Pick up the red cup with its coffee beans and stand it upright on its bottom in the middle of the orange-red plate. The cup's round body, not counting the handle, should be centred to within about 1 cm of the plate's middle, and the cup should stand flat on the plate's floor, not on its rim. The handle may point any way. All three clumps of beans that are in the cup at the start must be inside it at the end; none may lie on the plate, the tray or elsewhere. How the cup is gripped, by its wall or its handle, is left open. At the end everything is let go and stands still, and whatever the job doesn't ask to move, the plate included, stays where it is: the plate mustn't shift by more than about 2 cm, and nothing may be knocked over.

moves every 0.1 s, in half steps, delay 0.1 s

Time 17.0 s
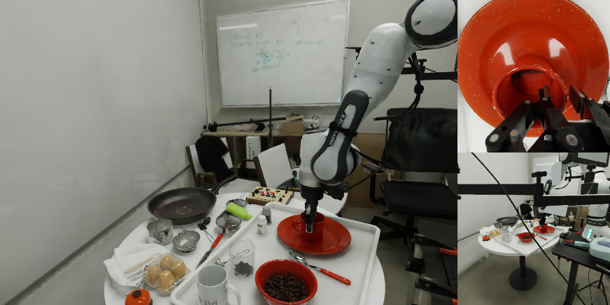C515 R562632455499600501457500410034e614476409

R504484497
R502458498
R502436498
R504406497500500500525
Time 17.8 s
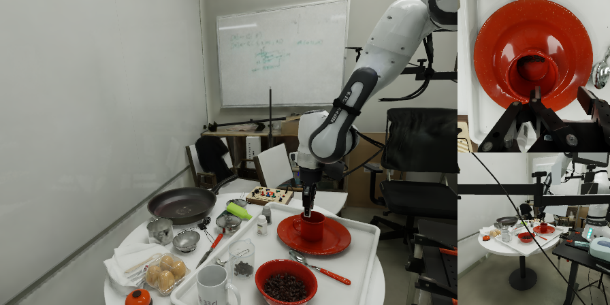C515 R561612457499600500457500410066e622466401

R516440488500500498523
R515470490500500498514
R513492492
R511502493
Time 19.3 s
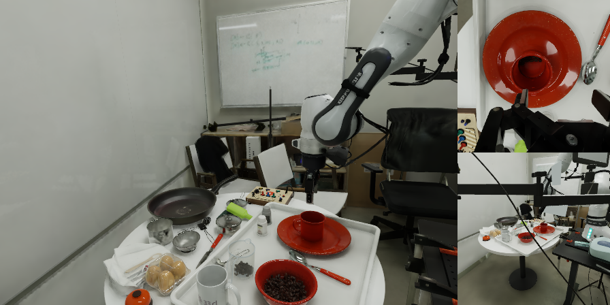C515 R563605455500600500457500410090e627461397

hold
hold
hold
hold
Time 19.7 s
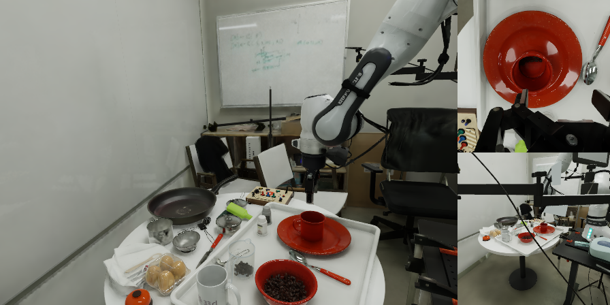C515 R563605455500600500457500410090e627461397

hold
hold
hold
hold
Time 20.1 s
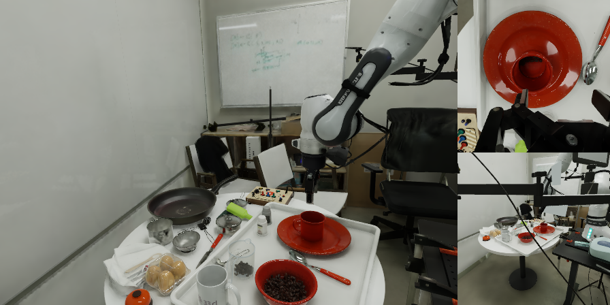C515 R563605455500600500457500410090e627461397

done
